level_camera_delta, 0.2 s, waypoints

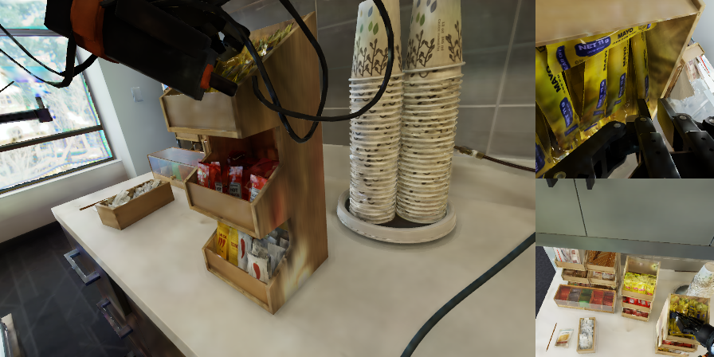R -82 -35 414, -7 42 91, -85 -50 16, 16. Camera 324, -5 37 93, 99 13 0

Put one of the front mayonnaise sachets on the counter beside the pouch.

R507506512501501499500
